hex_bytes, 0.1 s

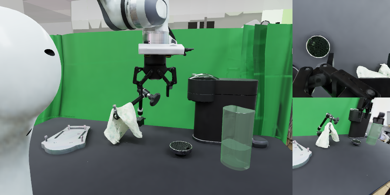R 29 136 671, 0 100 0, -100 0 -4, 83. Camera 388, 0 20 98, 100 0 0

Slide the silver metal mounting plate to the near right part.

7CD8B081B8057FE84F000
